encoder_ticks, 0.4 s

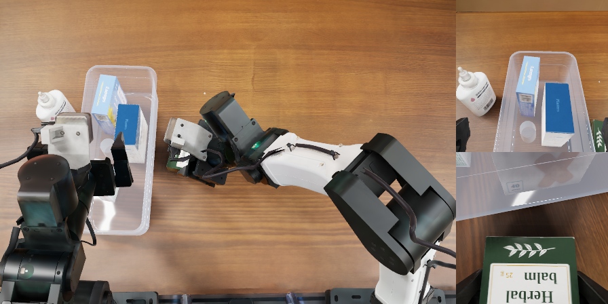R joints 45 113 57 2 -20 -26, 284 99 30, 17 63 -76, 97 -26 0, 63. L joints -4 32 28 -26 -3 -1, 257 241 206, 87 0 -50, -1 -100 -1, 95. Camera 6 38 904, 31 -2 -95, -2 -100 1
2558,3330,2696,2068,1825,1748,63,1998,2415,2368,1756,2015,2032,95

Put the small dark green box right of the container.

2555,3361,2692,2101,1799,1729,58,1998,2415,2368,1756,2015,2032,96
